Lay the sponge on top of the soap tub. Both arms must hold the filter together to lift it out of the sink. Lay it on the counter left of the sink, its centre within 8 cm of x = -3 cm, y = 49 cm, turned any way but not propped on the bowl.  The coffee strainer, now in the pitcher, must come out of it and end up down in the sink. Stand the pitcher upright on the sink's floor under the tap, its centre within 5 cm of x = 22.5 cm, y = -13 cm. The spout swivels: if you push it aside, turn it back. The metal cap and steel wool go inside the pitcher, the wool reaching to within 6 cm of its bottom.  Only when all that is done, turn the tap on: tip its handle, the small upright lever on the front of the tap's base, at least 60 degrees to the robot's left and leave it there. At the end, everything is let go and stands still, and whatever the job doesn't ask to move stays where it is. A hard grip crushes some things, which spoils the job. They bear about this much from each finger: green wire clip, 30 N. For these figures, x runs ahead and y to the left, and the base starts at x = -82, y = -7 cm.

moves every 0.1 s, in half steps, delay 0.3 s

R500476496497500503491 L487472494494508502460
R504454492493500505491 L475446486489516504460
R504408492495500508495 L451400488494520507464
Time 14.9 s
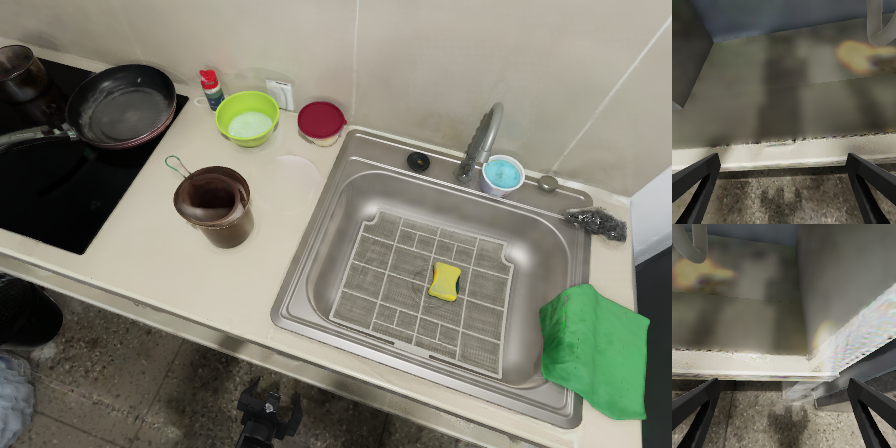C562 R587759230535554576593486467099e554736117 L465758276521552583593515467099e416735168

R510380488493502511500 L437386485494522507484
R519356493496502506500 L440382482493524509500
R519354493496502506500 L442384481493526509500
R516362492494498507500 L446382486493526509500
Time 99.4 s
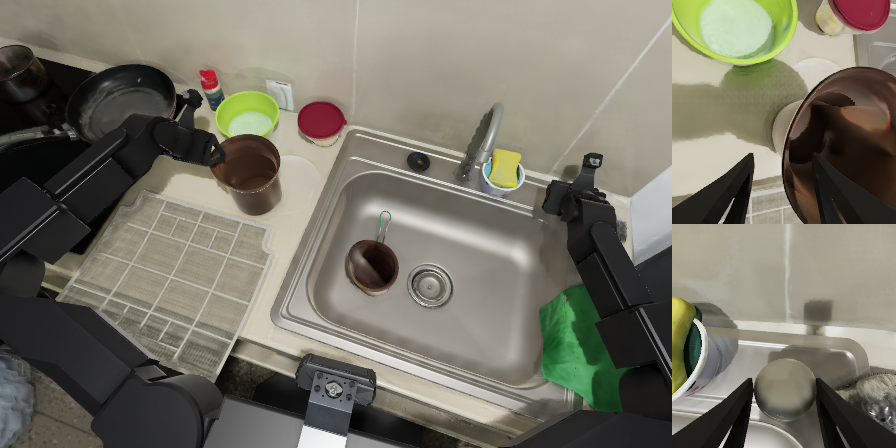C562 R626693374519565574597500475047e626652263 L433679387540584536589474462045e372630304

L509502502499502502469
L507502502500502502489
L507502502500502502491
L507502502500502502491
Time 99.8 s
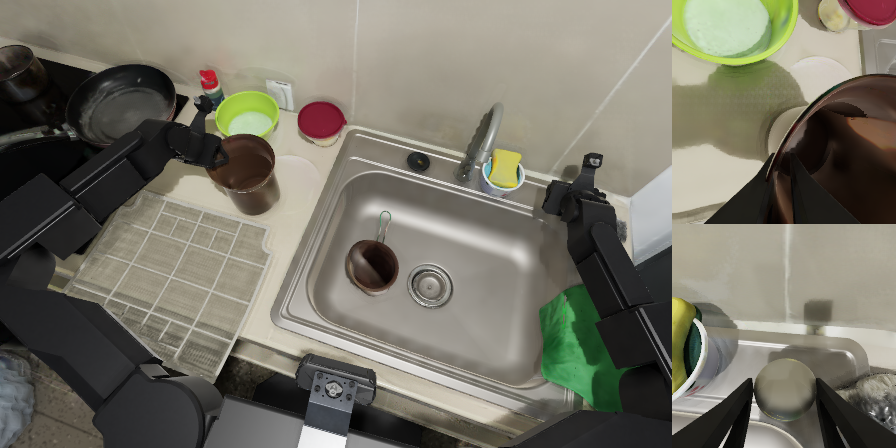C562 R626693374519565574597500475047e626652263 L436684388540585534589473462010e374631308

L507502502500502502491
L508478506
L510456508
L512420516
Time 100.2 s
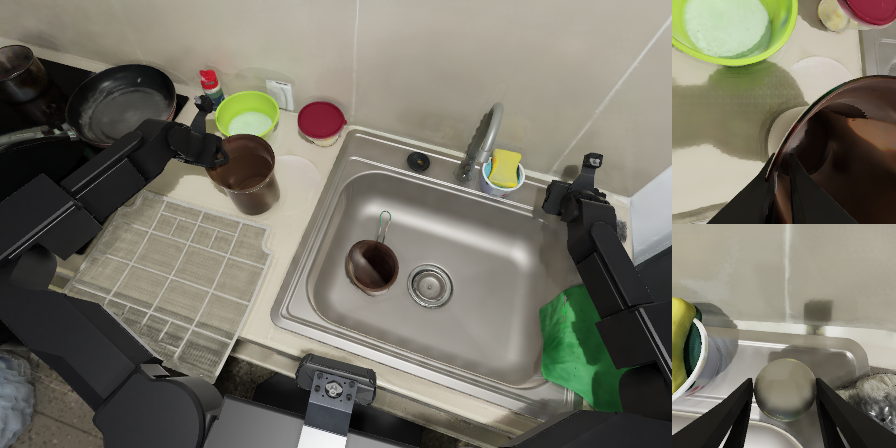C562 R626693374519565574597500475047e626652263 L436684389540585535589474461010e374631308

L516388523
L520368530509498494491
L519370526507500494491
L513416517505500497491
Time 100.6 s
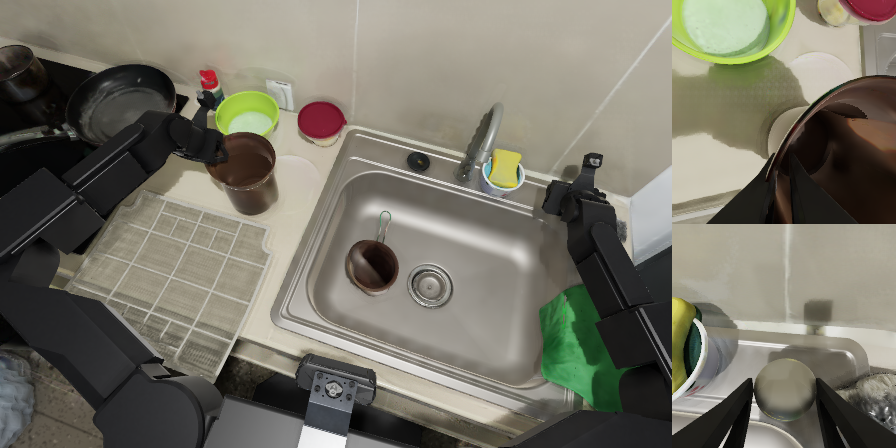C562 R626693374519565574597500475047e626652263 L437677390537587531589475462010e376629310

L507452513507498496491e503498503
L502482501e496508499
L502488500
L501494498
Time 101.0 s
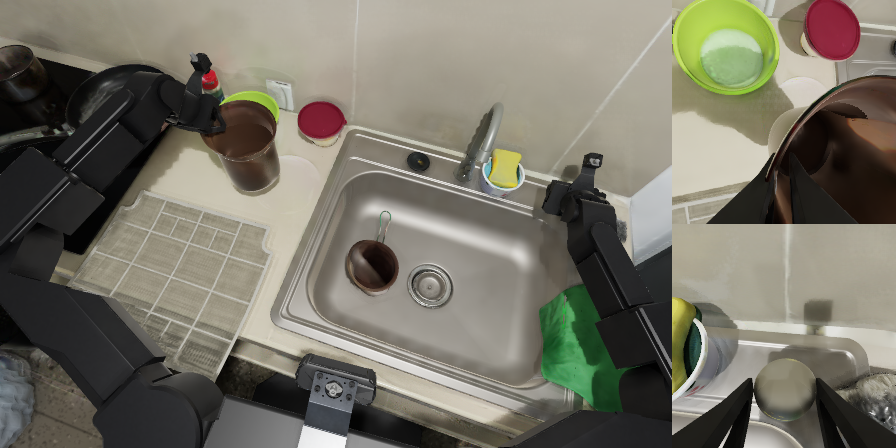C562 R626693374519565574597500475047e626652263 L439661393538586534589475462010e379624311

L501490498
L500494498
L500494498
L501494498
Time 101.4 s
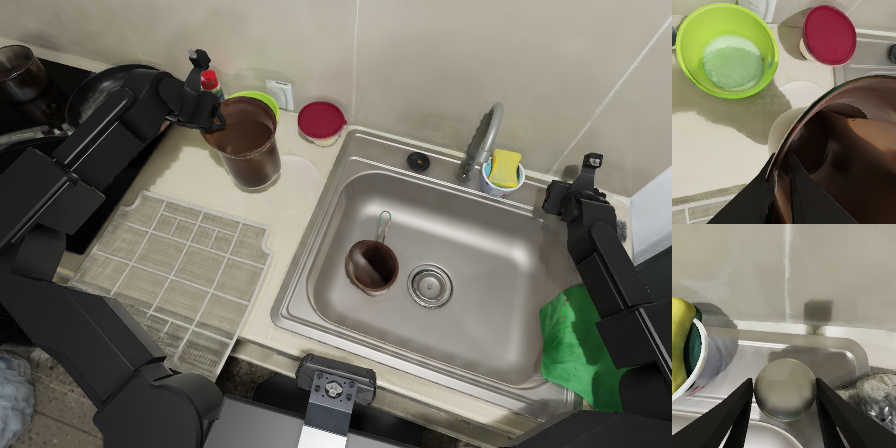C562 R626693374519565574597500475047e626652263 L440661393539586534589475462010e378625311

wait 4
R487490483 L518496483
R475480465 L537494468
R461468452 L562490451502506500491
R458464449 L571482447504508499491
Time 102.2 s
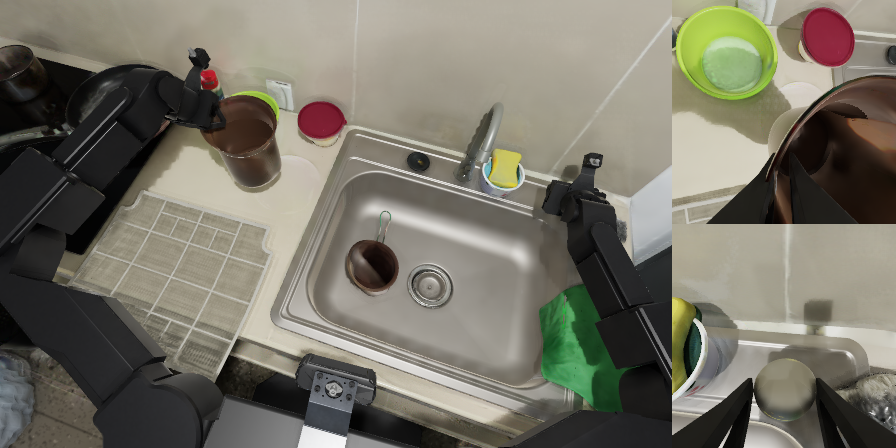C562 R626693373520565573597500474047e626651261 L440661393538586535590474464010e378625311

R456460449 L573478447504508499491
R469474468 L553482464504508499491
R469474468 L562484466506510500491
R467472457 L569486464508508498491
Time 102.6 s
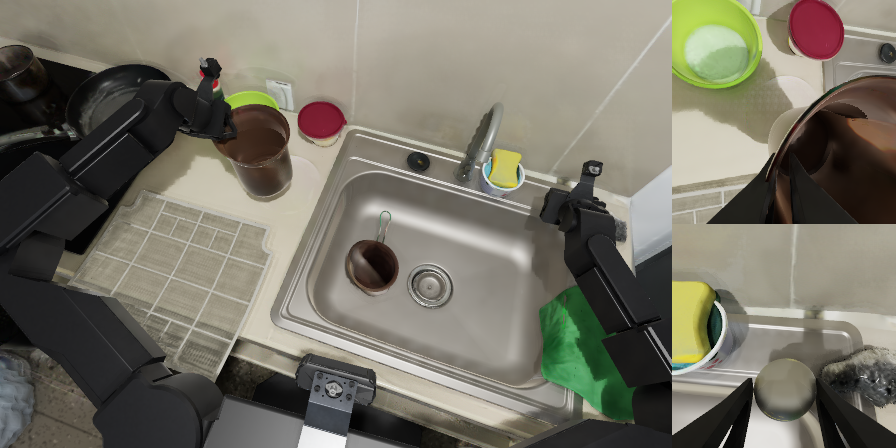C562 R620688364520565573596500474047e628650256 L448660385539585535590473465010e378624311

R459462444 L585484452510512498491
R469472467e506500474 L563486464508512500491
R469474467e505502478 L562490466510510500491e517506518
R467478457 L567490471514506497491e520510524
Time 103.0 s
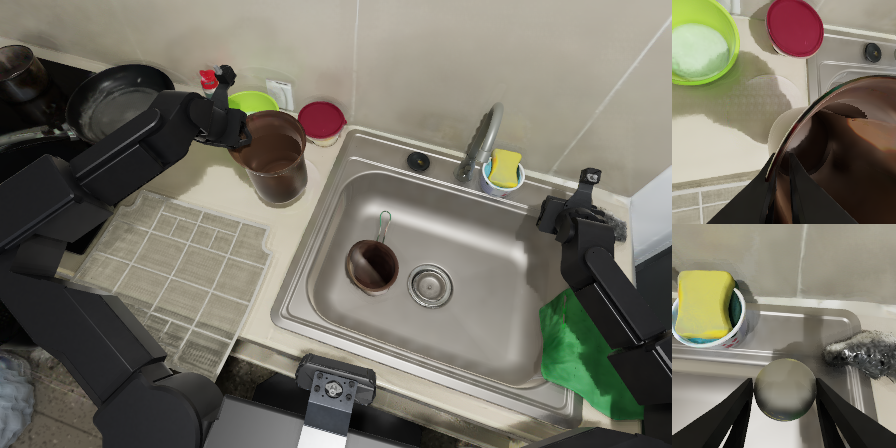C562 R615684357520566573596500474047e630648251 L456659381540584537589474464010e380624312

R455478443 L591496461517514496491
R468482465 L566510465508514500491
R467476467 L563508472512512499491
R463468460 L568504483519508495491
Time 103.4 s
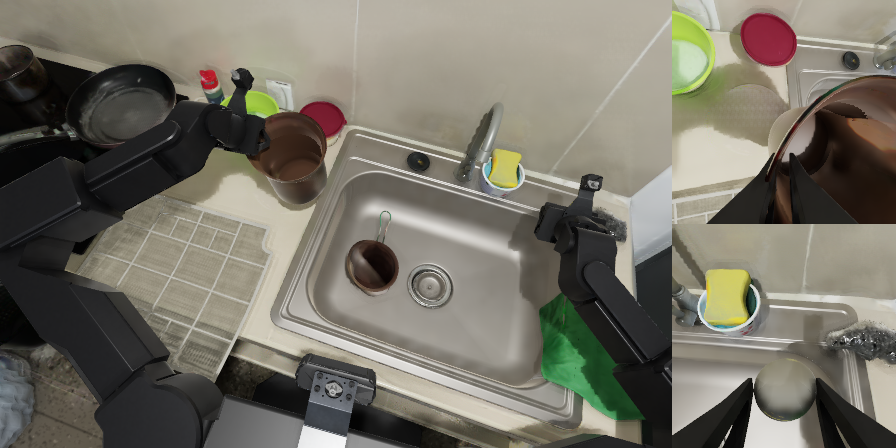C562 R609679349520566573597500474047e631647246 L469656376543578545588475459010e383624315

R451462454504494499500 L582510473519514495491
R440466459502490500500 L582512473522516497491
R440470459500492500500 L570512483524514496491
R438468468503492497500 L563512486521512495491e531530532
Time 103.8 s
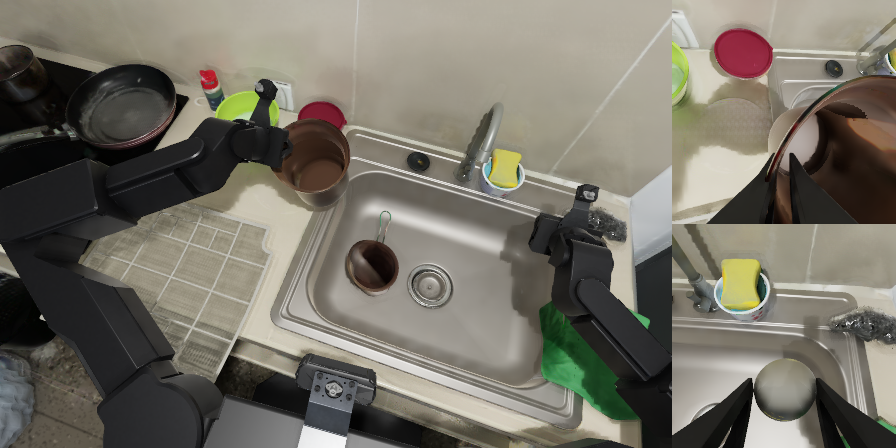C562 R602674342519565573597500475047e631645244 L480656373548571551585477452010e387626320

R428474477501488498500 L561514487519512495491e531534532
R418480484498486500500 L561516489521514493491
R414480493500484500500e489500554 L558512492521514495491
R413482499501482498500e485500562 L556514492521512495491
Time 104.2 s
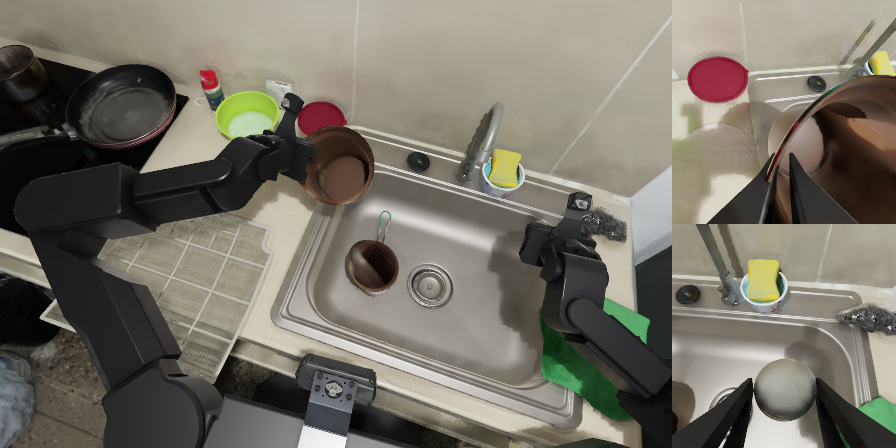C562 R594668334518565574597500476047e631643245 L491658373553560560581483445010e393630326

R414490503500484500500 L558516494523512494491
R417490506500484500500 L557526488517512496491
R417490513500482498500 L555528488518512498491
R419492516498482499500 L556520492522512497491
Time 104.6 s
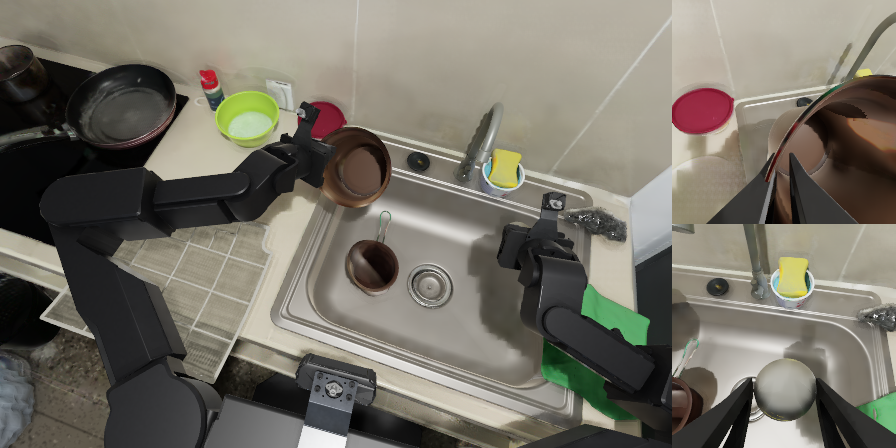C562 R579665334512566574599500483047e628642254 L500657374560544567578489438010e398635330

R420494518498484499500 L556520492519512495491
R423494521500484500500 L555524497519510495491
R421496524500484500500 L554524501521510495491
R427498520498486500500 L551524506518508498491
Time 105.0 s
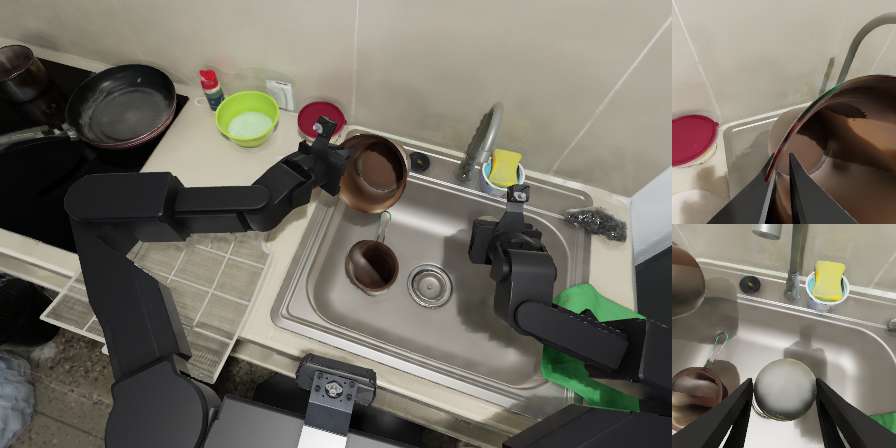C562 R565663336505566575600500493047e623639267 L509659373566531568573496432010e404639334

R428498526498486499500 L550524510520506497491
R430500532498486499500 L556520511525508494491e546542519
R439504530498490499500 L549526508517506496491e541542516
R448516538498492500500 L556532509517506494491
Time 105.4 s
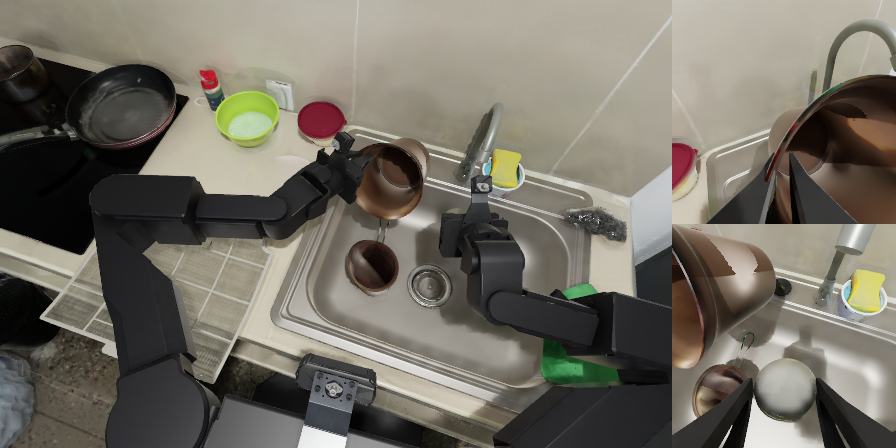C562 R551662340498566575600500503047e617638278 L518660374571516568569504427010e410644337

R452528547498492500500 L565516511531508490491
R468528535 L550518510518506498491
R480536534 L524524506
R486538543500498500500 L503516505
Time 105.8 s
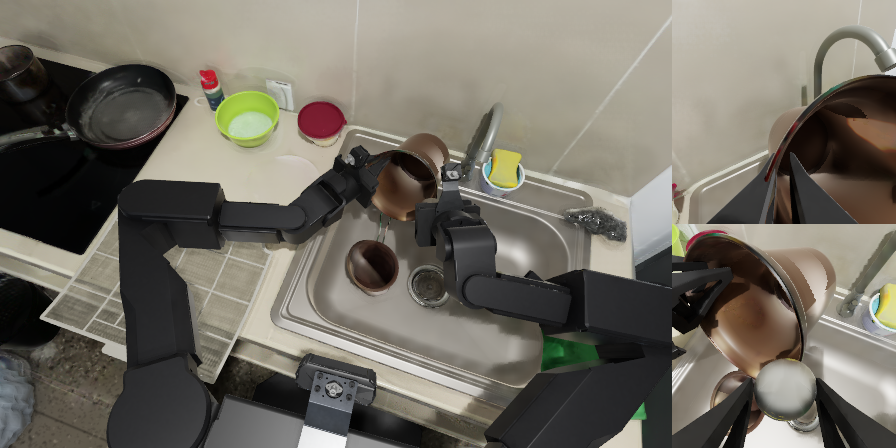C562 R542662345493566575600500509047e611638286 L526663375575501566566512426010e416650339

R485552549 L501506506
R489556548 L500508506
R491550548 L500506506
R492550549 L501506504
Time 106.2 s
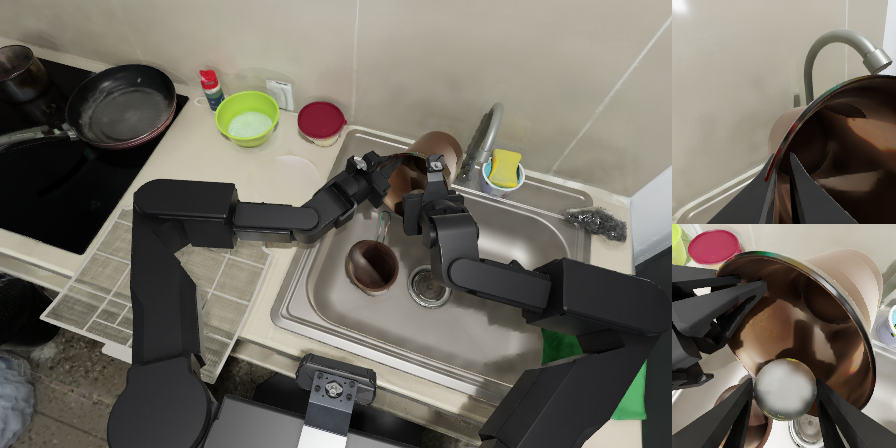C562 R538670354492567574599500511047e607644291 L531664375577498564564515424010e421652341

R493534531496502501514
R495518514496502501510
R497504503500500500506 L503500497
R503504503 L503498495
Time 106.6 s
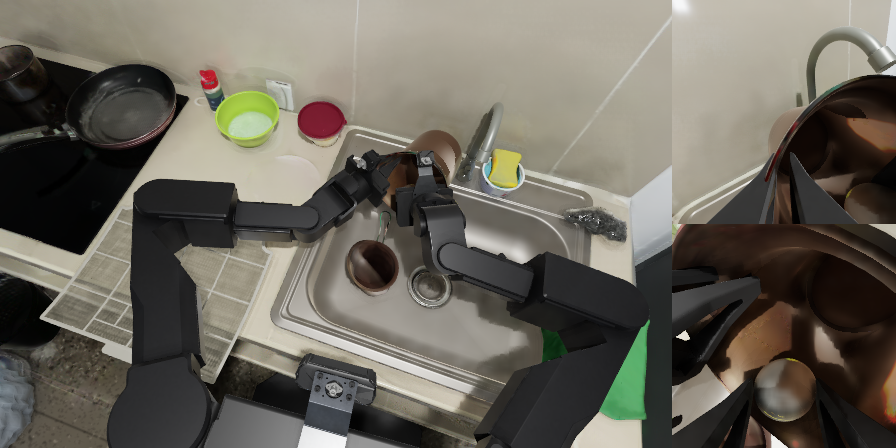C562 R537677362492567574599500511050e605650294 L531665376576499565564516425010e421652341

R503504503 L503498495
R501504504 L503498495
R504502499 L503498495
R504496493 L503498497
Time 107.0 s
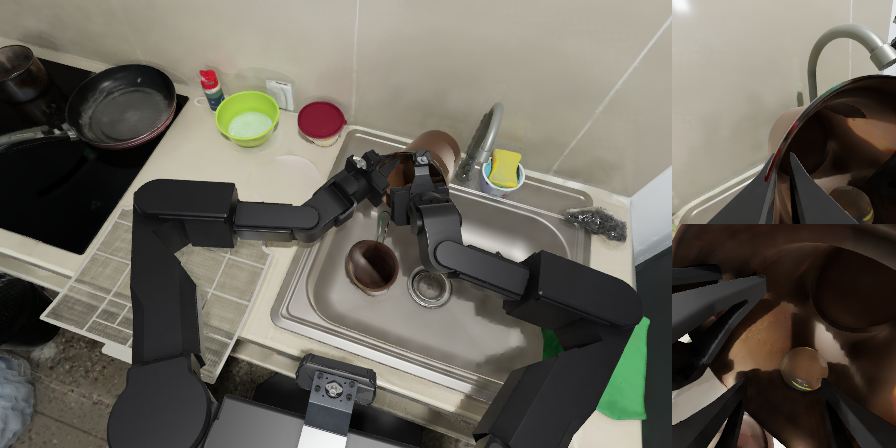C562 R536677362491567574599500512056e604650294 L531665376576498565565516425010e421652341

R508480475
R507468463
R504466466
R505468470
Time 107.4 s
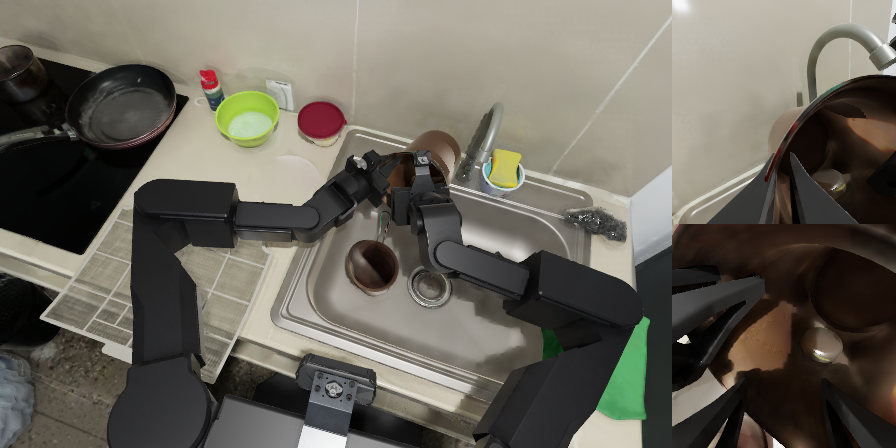C562 R537677361492568573599500510056e605650294 L531665376576499565564516425010e421652341

R503474470
R505472472
R504476476
R503482479
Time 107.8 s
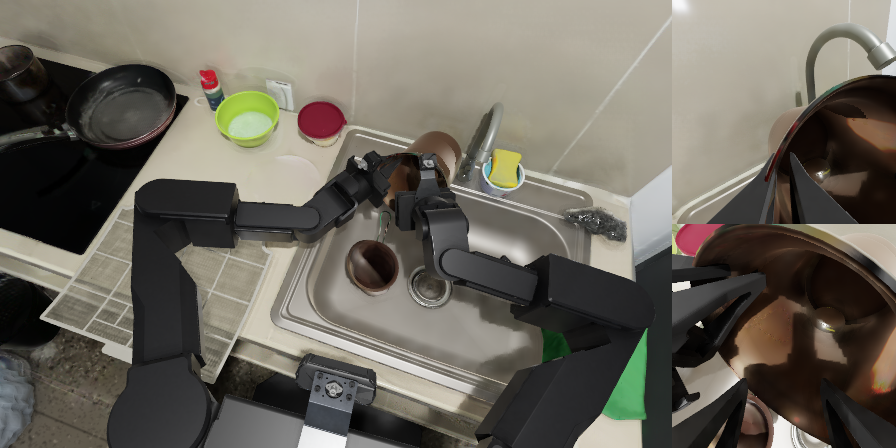C562 R538672356492568573599500511056e606647292 L531665376576499565564516425010e422652341

R503482481
R503482481
R504480483
R504482483
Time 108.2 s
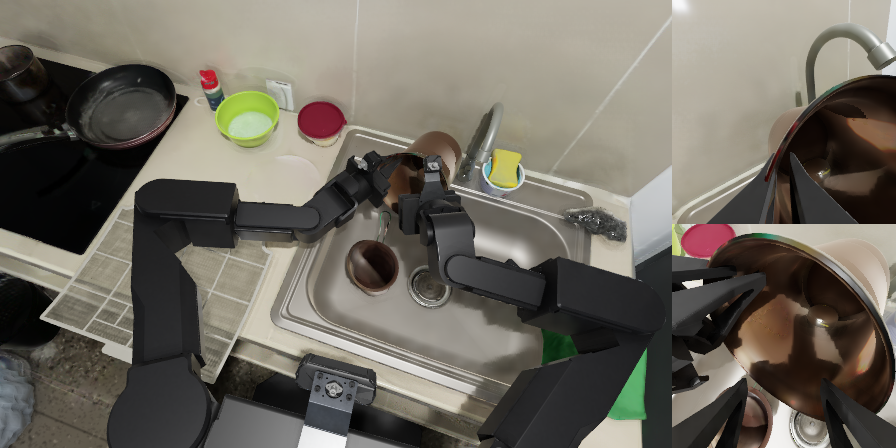C562 R539670353492568573599500511056e608644291 L531665376576499565564516425010e422652341

R503486487
R501490489
R502494493
R502494493
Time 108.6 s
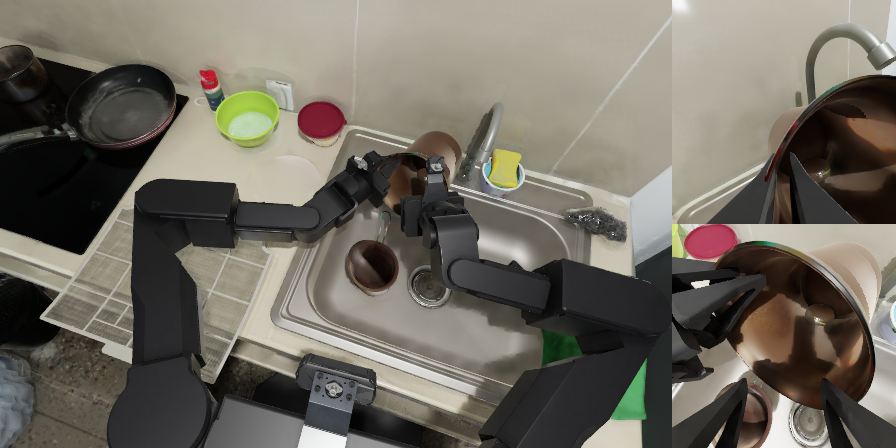C562 R539668351492567574599500511056e608643290 L531665376576499565564516425010e422652341

R502492493
R502492493
R500494494
R499498496
hold
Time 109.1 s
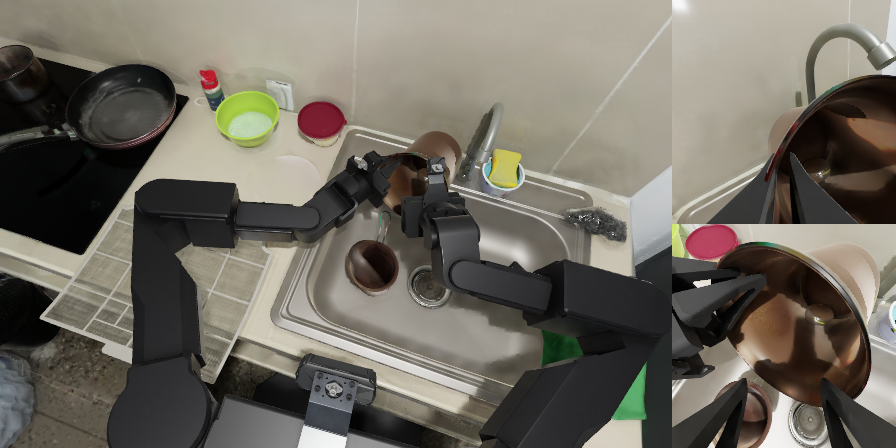C562 R539667351492567574599500511056e608643290 L531665376576499565564516425010e422652341

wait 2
R523494484
R544490470
R566486467500500498520
R566488469499498496520
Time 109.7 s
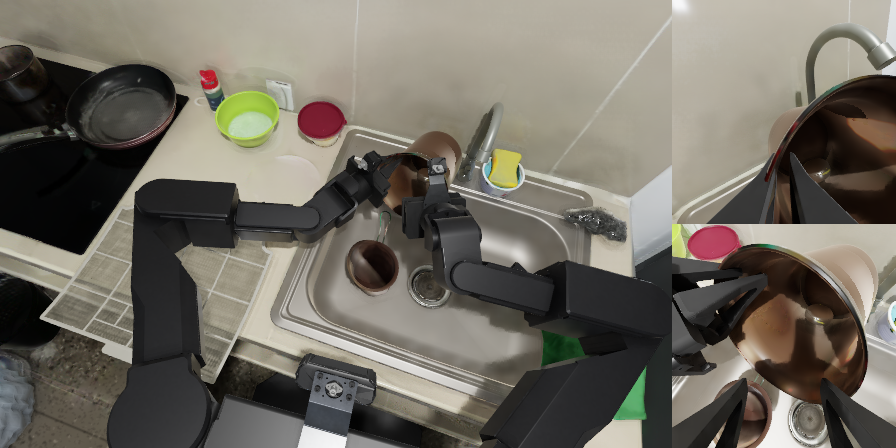C562 R540667349491567573599500512056e611642287 L531665376576499565564516425010e422652341

R571490472499498496513
R547496482
R551502498496496493500 L504504493494500501491
R555508507492486485500 L509506485487498505491
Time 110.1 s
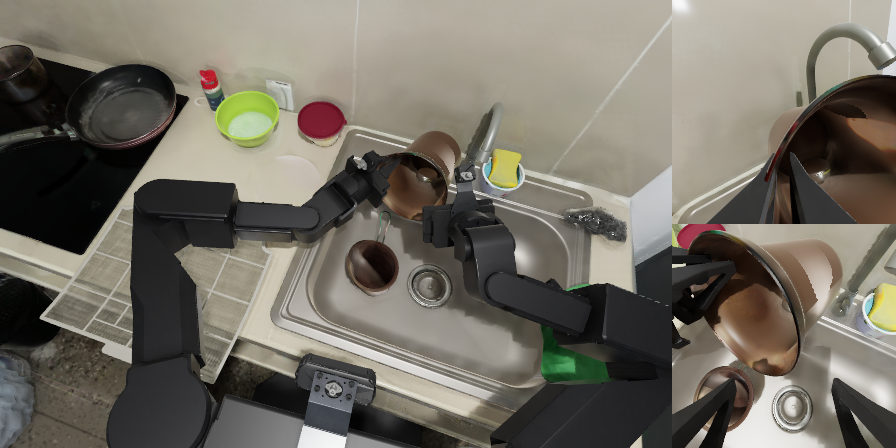C562 R553663343492568573599497514075e619642275 L531665376576499565564516425010e421652341

R591506516494494485500 L514506480485498506491
R573502519496502493500 L522496472492506502491
R559504522496498491500 L530492464489506505491
R559506529494486485500 L526496465482502509491
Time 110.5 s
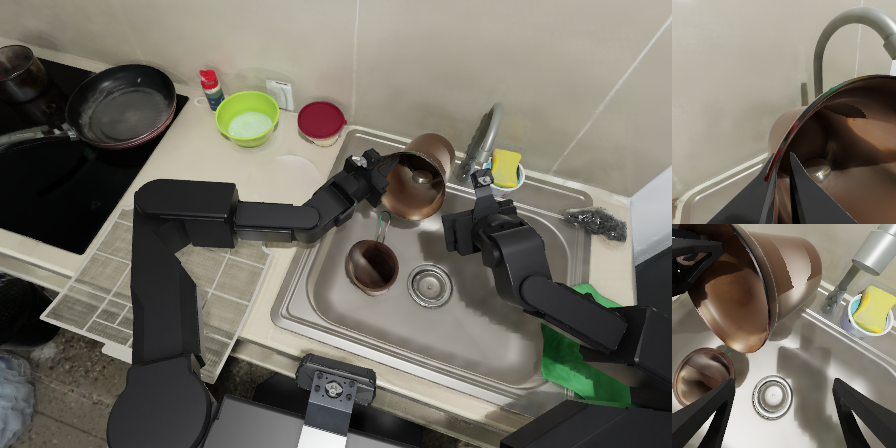C562 R563663342491570571596488524076e625641264 L530669377573507568567512427010e422652341

R582506533494492483500 L533490459484504508491
R594504536494496483500 L536488454482504509491
R587508534491492482500 L532492457480504509491
R584508532493494481500 L531490459483504506491
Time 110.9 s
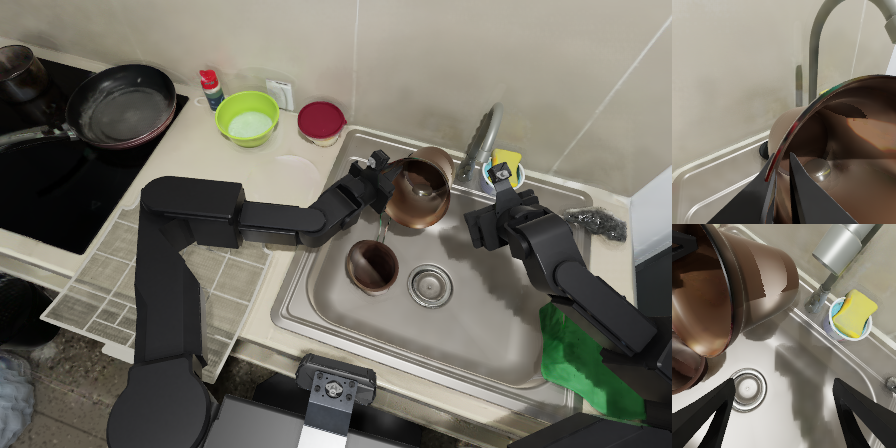C562 R573664346491573568592480533076e628640256 L533671372572520567567507426010e426650342

R588508532493492481500 L530492462482502509491
R587514528493488479500 L531496459478502512491
R581510527494494483500 L532488463485504508491e536488503
R581516521493494481500 L532488463483502506491e538490503
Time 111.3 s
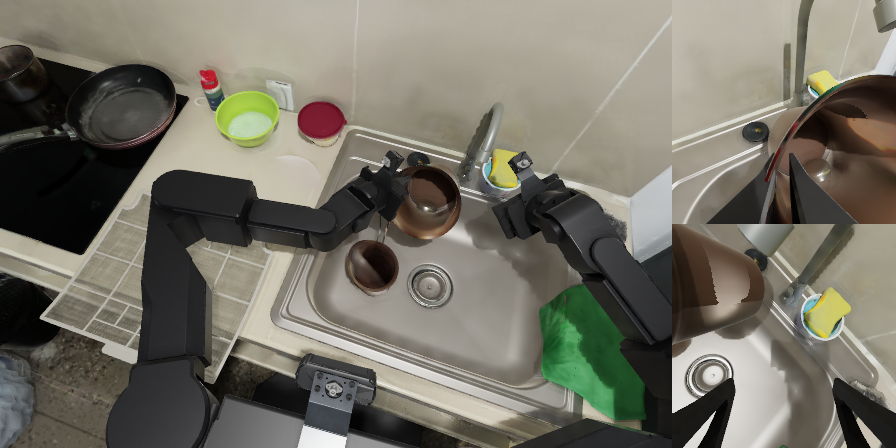C562 R585665350493577563583469546076e629638253 L536673367568537563568499427010e431647343

R581518521492486475500 L528500464476500510491
R564518517492492484500 L527500468482502509491
R566518516494494483500 L529490474484500508491
R565526511492482475500 L525498477475496515491
